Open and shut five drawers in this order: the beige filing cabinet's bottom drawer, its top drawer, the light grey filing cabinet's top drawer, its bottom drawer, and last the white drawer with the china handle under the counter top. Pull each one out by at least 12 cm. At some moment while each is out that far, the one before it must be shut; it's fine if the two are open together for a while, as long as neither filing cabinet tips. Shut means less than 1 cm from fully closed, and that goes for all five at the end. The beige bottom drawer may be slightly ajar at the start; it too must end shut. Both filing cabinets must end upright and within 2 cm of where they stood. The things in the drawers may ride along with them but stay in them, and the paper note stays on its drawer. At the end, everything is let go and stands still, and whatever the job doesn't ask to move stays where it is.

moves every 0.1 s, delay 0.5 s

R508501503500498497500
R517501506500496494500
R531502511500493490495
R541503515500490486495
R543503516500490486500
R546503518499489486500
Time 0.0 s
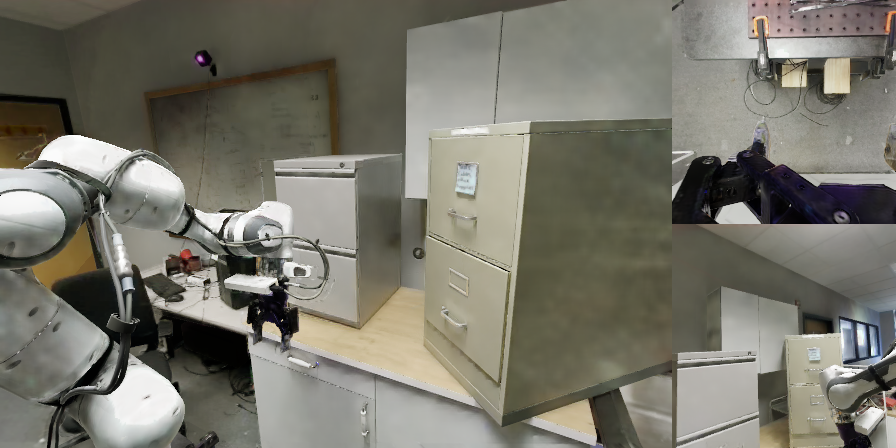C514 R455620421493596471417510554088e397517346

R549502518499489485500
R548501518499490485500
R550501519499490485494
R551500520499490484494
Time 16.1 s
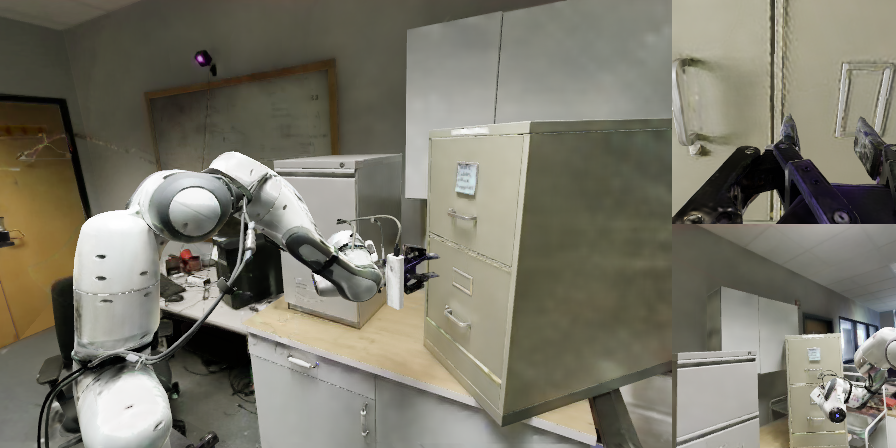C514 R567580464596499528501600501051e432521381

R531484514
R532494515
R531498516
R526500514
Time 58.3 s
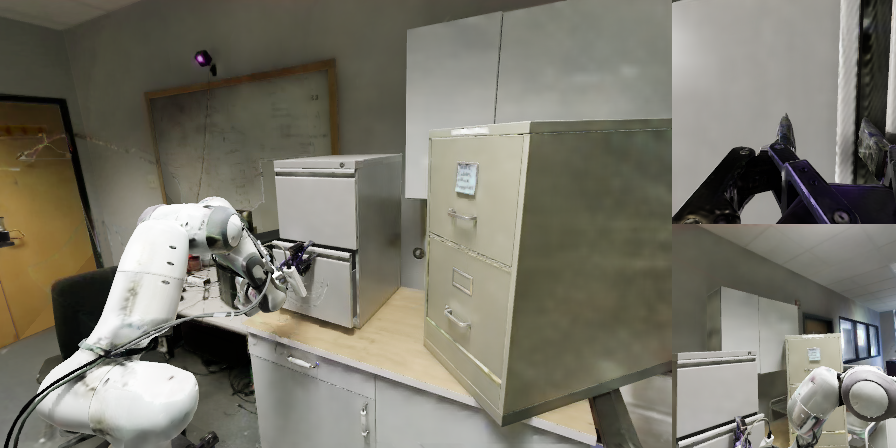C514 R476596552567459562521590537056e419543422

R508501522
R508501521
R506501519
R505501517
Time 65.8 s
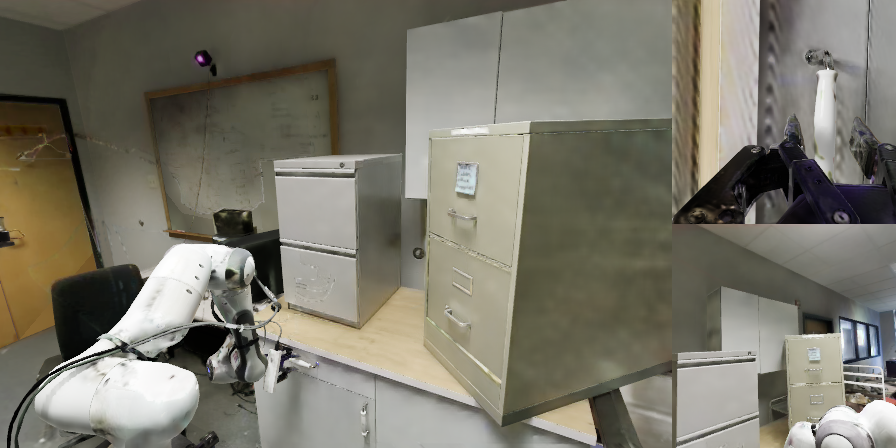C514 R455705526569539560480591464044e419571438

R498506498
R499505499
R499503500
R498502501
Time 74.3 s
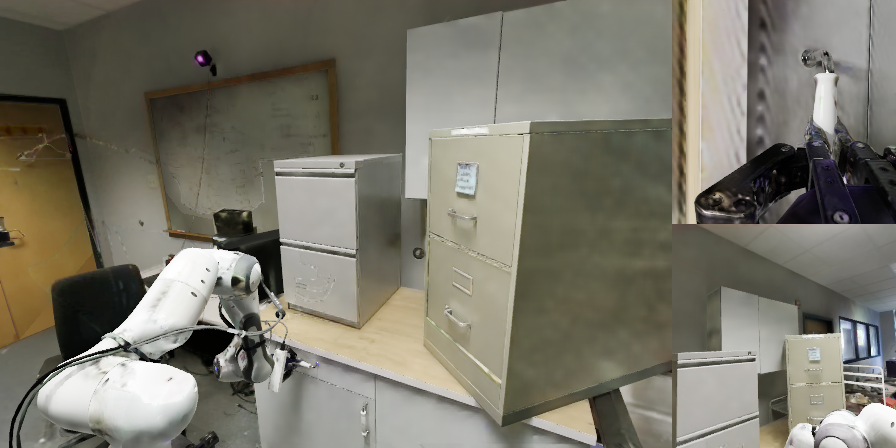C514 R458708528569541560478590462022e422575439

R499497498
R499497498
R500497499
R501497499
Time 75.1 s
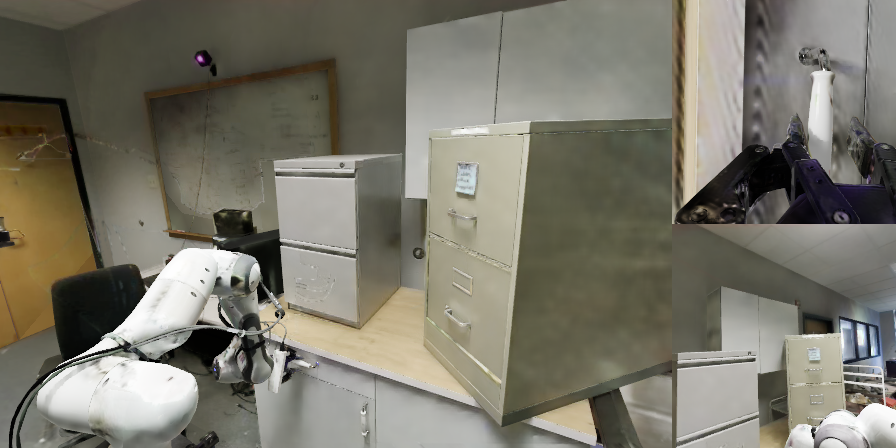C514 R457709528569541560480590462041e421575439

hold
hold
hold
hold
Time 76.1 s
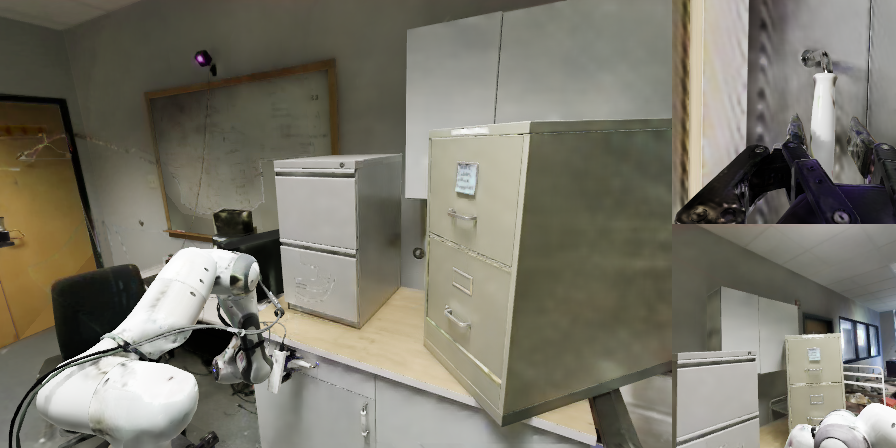C514 R457708528569540560480591463041e421574439

R486489476500500500511
R482482468500500500511
R480478466500500500508
R478467461500500500526
R477457457499501500526
R481458461499501500536
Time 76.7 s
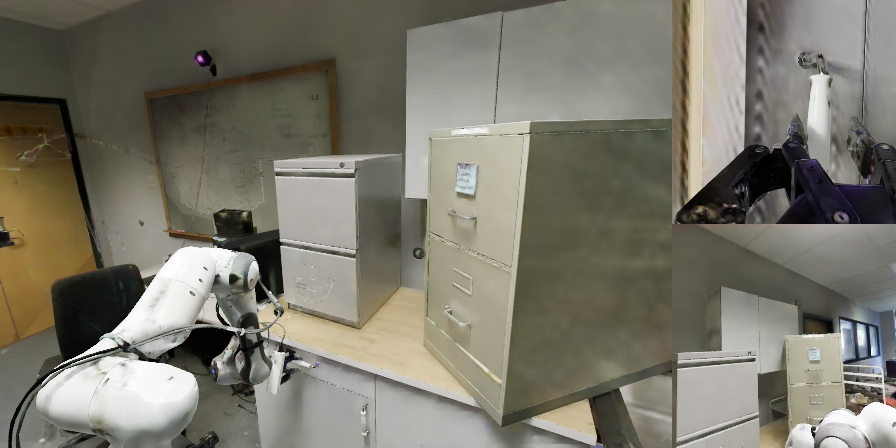C514 R456708525569540560479591463043e420572438

R485462467499502500529
R492474478500502500520
R497486486500502500511
R500494493
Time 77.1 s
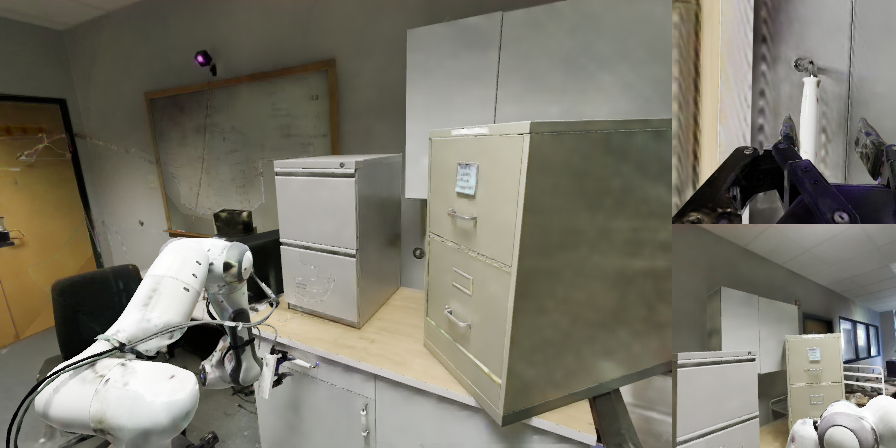C514 R449701515568540561480591463059e417563435

R500499496
hold
hold
hold
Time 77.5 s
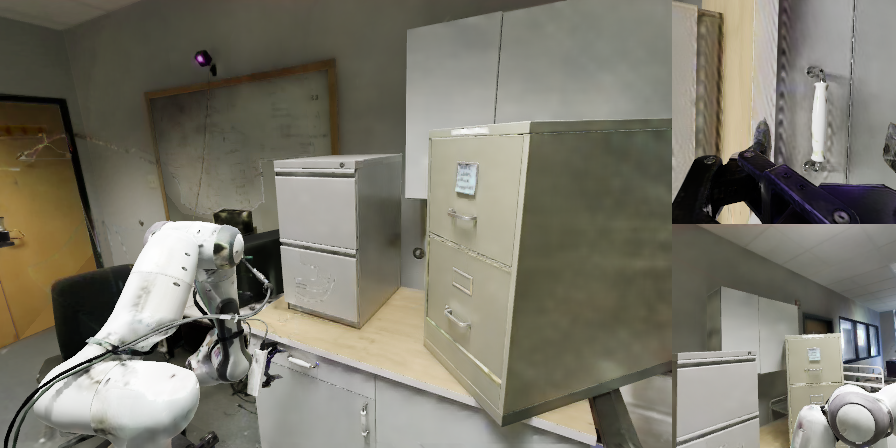C514 R446692508568540561480591463088e415554431

hold
hold
hold
R502501501
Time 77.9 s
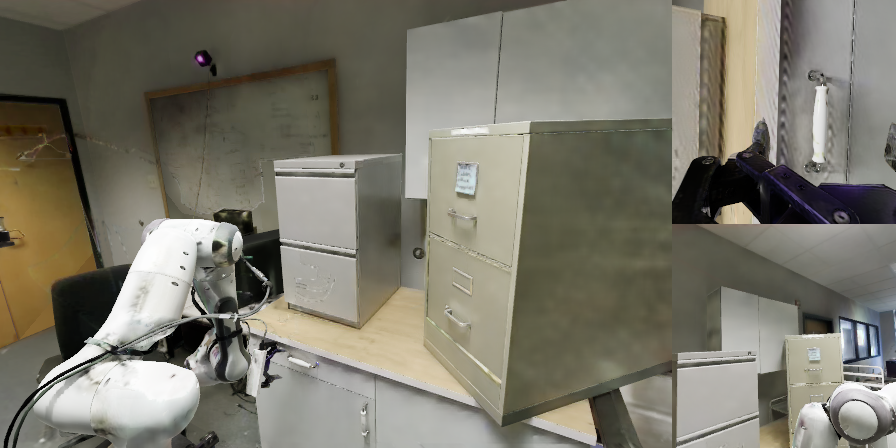C514 R446692507568540561480591463088e415553430

R502501502
R501501502
R501501502
R501501502
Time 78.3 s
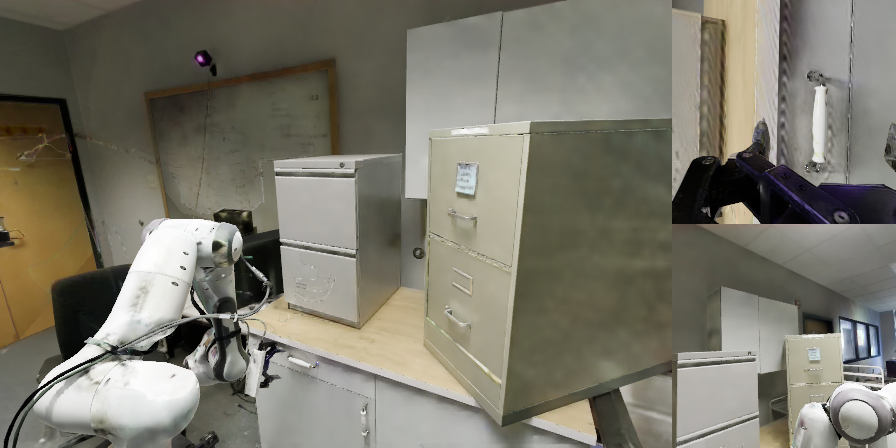C514 R445692506569540560479591463088e415553430

R501501502
R501501501
hold
hold
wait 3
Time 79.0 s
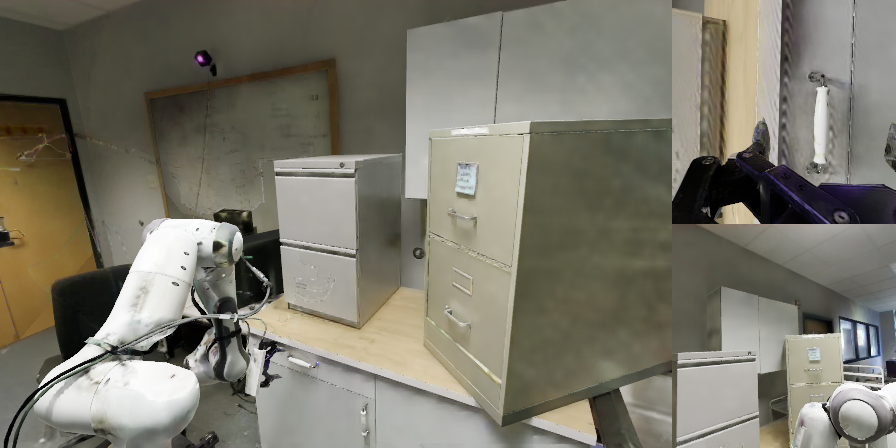C514 R446691507569540560480591463088e415553430

done
